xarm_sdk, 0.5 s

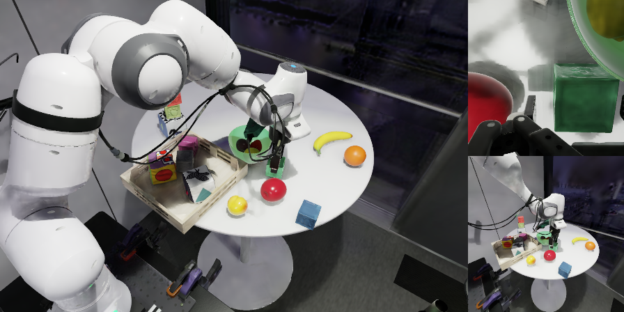R 618 -127 49, -2 1 -100, 94 33 -2, 80. Camera -33 -419 773, 58 41 -70, 58 -81 0
arm.set_servo_cartesian([618.1, -127.3, 48.7, -179.0, -1.2, 109.2])
arm.set_gripper_position(775)

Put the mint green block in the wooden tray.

arm.set_servo_cartesian([621.2, -126.6, 37.1, -180.1, -0.1, 109.2])
arm.set_gripper_position(779)
